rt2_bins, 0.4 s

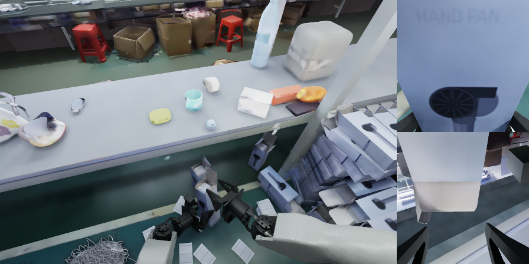R 481 0 308, 73 67 -13, -65 74 17, 61. L 459 30 148, 57 -75 -34, -64 -66 38, 67. Base. Head 0 49. Camera 158 60 992, 66 0 -75, 0 -100 0

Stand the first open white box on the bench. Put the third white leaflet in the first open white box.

0 108 115 123 91 148 127 78 128 128 127 131 121 128 72 128 128 128 128 128
